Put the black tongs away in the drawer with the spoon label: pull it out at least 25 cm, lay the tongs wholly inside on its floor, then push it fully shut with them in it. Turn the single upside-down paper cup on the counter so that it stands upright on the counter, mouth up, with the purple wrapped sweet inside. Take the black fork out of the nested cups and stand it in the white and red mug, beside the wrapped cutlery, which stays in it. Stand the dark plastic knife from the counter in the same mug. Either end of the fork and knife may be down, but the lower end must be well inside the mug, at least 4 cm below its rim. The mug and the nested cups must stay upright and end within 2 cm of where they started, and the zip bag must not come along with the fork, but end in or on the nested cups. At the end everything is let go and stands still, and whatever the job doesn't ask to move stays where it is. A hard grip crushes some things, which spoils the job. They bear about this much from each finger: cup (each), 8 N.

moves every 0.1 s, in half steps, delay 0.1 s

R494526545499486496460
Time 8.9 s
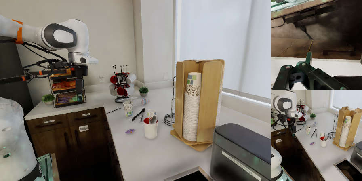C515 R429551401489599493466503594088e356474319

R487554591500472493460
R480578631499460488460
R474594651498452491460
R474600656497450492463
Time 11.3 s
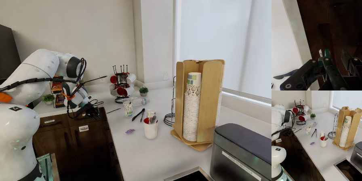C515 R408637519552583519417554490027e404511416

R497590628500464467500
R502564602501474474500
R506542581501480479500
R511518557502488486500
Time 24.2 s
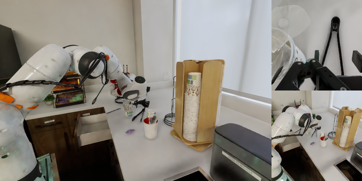C515 R504610508499580560596517479064e444503390

R504508502
R503506500
hold
hold
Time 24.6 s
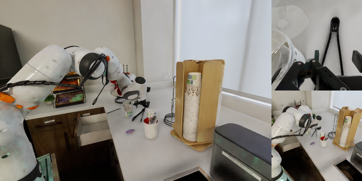C515 R505611509499580560596517479064e445504390

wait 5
R499526506
R500556513
R501574517
R504582522
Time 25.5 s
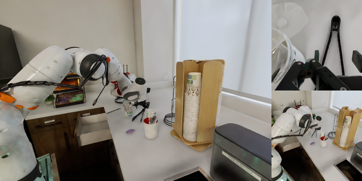C515 R504616509498581559596518479064e445507391

R507566522
R509546518
R511524514
R510508510
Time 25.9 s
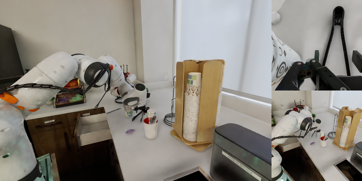C515 R504625511498581559596518478064e446513394

R508500507
R506500505
R504500505
R502502503
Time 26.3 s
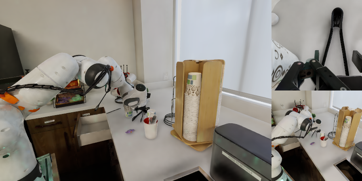C515 R505624512499580559596518478064e447514395

R501504502502498499460
R501504502502498499460
R501502502500500500460
R501500502500500500460
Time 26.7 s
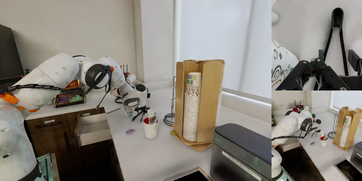C515 R505625512499580560596517479040e447515395

R500500500500500500460
R499502498500500500469
R498474497500500500479
R498444497500500500480
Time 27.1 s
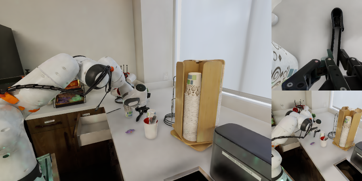C515 R505624512499580560596517479020e447514395

R498424497500500500480
R496406495500500503480
R491418492
R486436485496500505490
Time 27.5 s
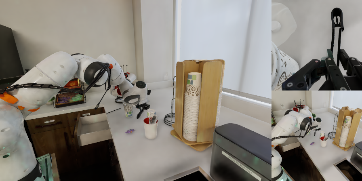C515 R507617514500579561597515480020e446512394

R484460479495502506490
R483480478495504506490
R482488476493504508490
R485490477493504508490
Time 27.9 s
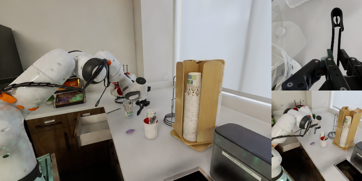C515 R507612515500579562597515481020e445509393

R486488478495504506490
R487486480494502505490
R487486483495502504490
R487488487
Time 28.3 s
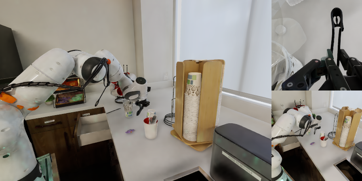C515 R506611513499580561596517479020e444507393

R491492492
R495500496
hold
R502506503
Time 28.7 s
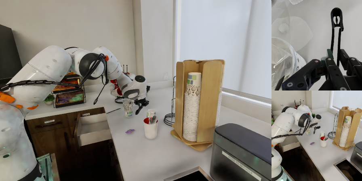C515 R505610511499580559596517479020e443505392

R504504505
R505502506
R503502508
R503502508
R503502508
R505502506
R505502506
R505502506
R513448490502490499490
R519394475504482499490
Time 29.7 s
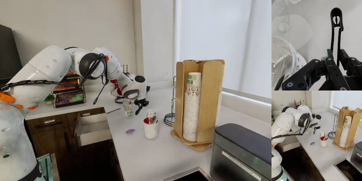C515 R505610512499580559596517479020e443504391

R520346457504474499490
R518312441504468499490
R488302441502462499490
R457308447500456500490
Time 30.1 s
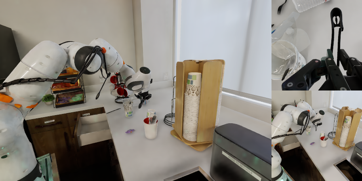C515 R510587508492579561598517492020e441496385

R403356479497454500490
R361402506494454499490
R335468531490458500490
R324520544487464500490
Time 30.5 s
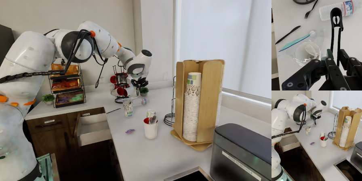C515 R494566509477578559597519513020e436488381

R327554547486470498490
R334570547486474498490
R344572549486480498490
R353572555486482498490
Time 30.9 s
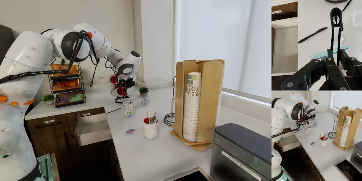C515 R467573519467580550594521528020e431488386

R355570561488484497490
R356568565488484497490
R358568568490484497490
R361568571492484499490
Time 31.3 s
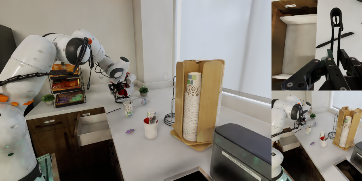C515 R445582526462582542591523536020e427491393

R363578565493482498490
R367586559496480498490
R372602543499476498490
R375612531502474499490
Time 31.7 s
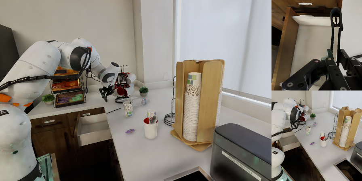C515 R421593534457583534586526545020e423498402

R390626504508468497490
R402636484513464497490
R419646464516462498490
R431652447518462497490
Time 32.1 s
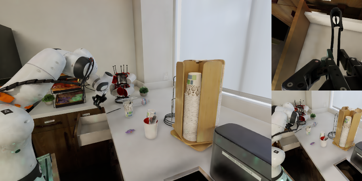C515 R402611535451583529577525558020e421507409

R443658443518466497490
R451658447517470499490
R464654460513476500490
R474648472511482501490
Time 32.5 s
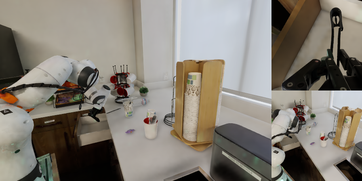C515 R392640526447581525566520572020e423520413

R486636488510490500490
R494624505510494500490
R499592516507496500490
R500566520507498500490
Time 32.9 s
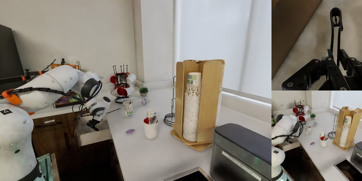C515 R390660522446580524563520575020e424532416

R501534522506498498490
R502512519506498498490
R502500516505498496490
R501494512505496496490
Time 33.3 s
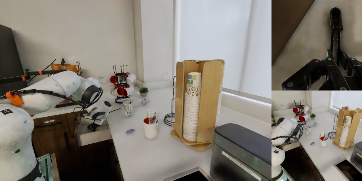C515 R390665524445580525563520575020e424538417

R500496507505496496490
R501496504503496498490
hold
hold
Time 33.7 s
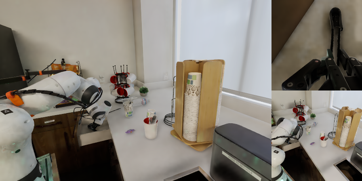C515 R390664525446580525562518576019e424538417

hold
hold
hold
hold
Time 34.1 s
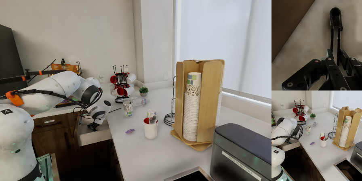C515 R390664525446580525562518577019e424539417

hold
hold
hold
hold
hold
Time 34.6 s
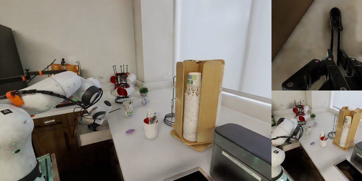C515 R391664525446580526562518576019e424539417

hold
R499502498500500500539
R499502498500500500539
R499502498500500500538
R500500500502500499529
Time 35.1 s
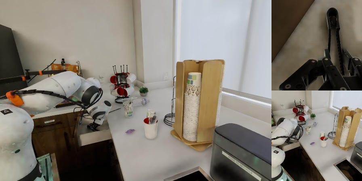C515 R390664525446580526562518576038e424539417

R500500500502500499519
R500500500500500500510
R500454497
R500406497
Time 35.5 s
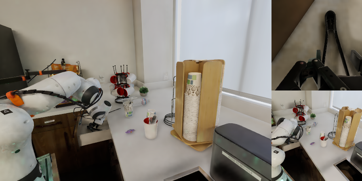C515 R390664525446580526562517576058e424538417

R489364486499492496500
R477338470497486490500
R437350427497462477460
R402374391496442462460
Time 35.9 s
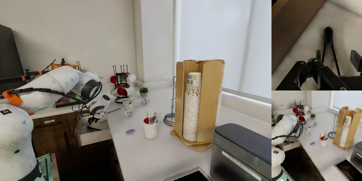C515 R387646528446580526557512581055e422526415

R378402367498426451460
R371418357500418444460
R389442358502414440466
R414458364504414439476
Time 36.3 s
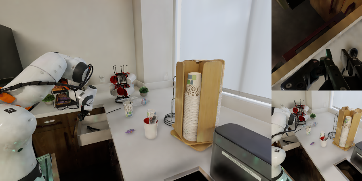C515 R367635515456589512528501596019e412509413

R451496377505414438486
R477526391505414438500
R509562413505420444500
R528586431504426449500
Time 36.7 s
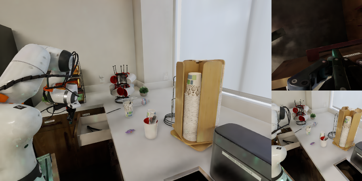C515 R354637496485599501477496597000e395499411

R536576458504444462500
R533562477504460472500
R524534495503478485500
R518512504503488490500
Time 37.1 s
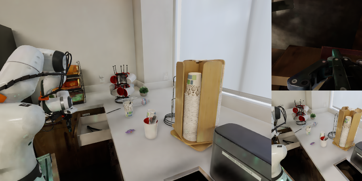C515 R357648490500600499455501589000e388501412

R513498510504494495500
R511492511504496495500
R509492511
R509492511
